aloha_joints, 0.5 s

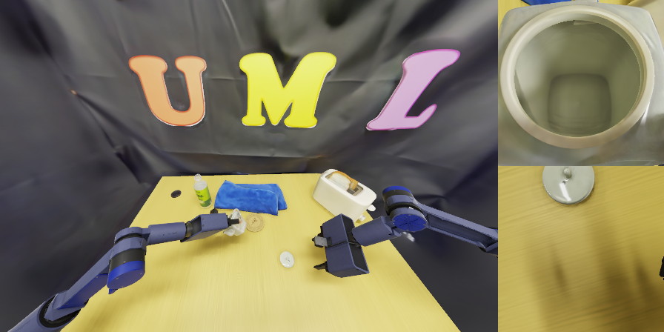R joints 18 44 16 -109 76 71 -15, 546 -236 111, 10 36 -93, 96 -26 0, 82. L joints 11 78 -42 -106 -37 62 -63, 620 70 164, 42 -71 -57, -11 -66 74, 63. Base. Camera 359 -1 651, 78 0 -63, 0 -100 0
[0.186, 1.367, -0.727, -1.848, -0.644, 1.080, -1.108, 0.77, 0.314, 0.770, 0.278, -1.904, 1.331, 1.232, -0.268, 1.00, 0.000, 0.000, 0.000]

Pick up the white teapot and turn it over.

[0.168, 1.435, -0.745, -1.748, -0.615, 0.952, -1.566, 0.58, 0.314, 0.770, 0.278, -1.904, 1.331, 1.232, -0.268, 1.00, 0.000, 0.000, 0.000]
